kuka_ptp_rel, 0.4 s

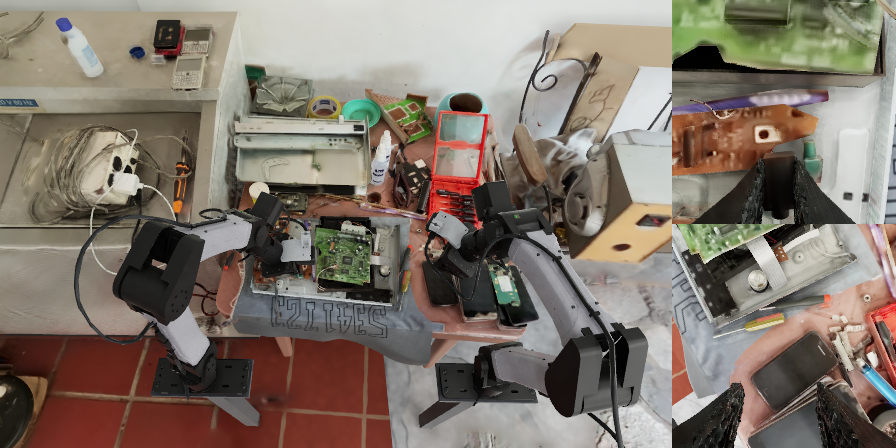R joints 10 69 56 -60 -18 -46, 231 -214 153, 22 35 -91, 85 -52 0, 48. L joints -23 96 49 -30 23 63, 260 128 28, 3 -45 -89, -100 -3 -2, 19. Camera -192 24 964, 53 0 -85, 2 -100 1

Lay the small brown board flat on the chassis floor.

L: PTP_REL {A1 0.41, A2 -0.04, A3 1.51, A4 -3.45, A5 0.58, A6 -0.01}
L: GRIP(12.8)
